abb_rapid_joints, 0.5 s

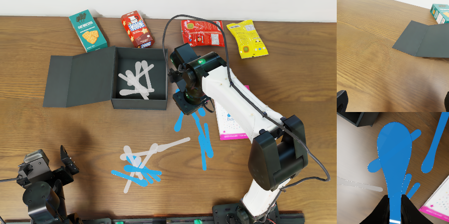R joints 24 108 87 -68 0 -3, 328 -109 119, 1 0 -100, 46 -89 0, 11. L joints 11 1 7 -29 -3 -7, 211 304 135, 89 25 -39, 30 -95 8, 90. Camera 31 45 924, 33 -10 -94, -11 -99 7
T_ROB_R: MoveAbsJ [24.2,108.0,87.0,-68.1,-0.1,-2.8], vmax, fine, tool0;
T_ROB_R: g_MoveTo 10.8;
T_ROB_L: MoveAbsJ [10.6,0.9,6.8,-29.1,-3.5,-7.1], vmax, fine, tool0;
T_ROB_L: g_MoveTo 89.6;

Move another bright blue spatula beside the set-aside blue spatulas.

T_ROB_R: MoveAbsJ [16.4,117.6,89.1,-62.9,0.0,-8.4], vmax, fine, tool0;
T_ROB_R: g_MoveTo 0.0;
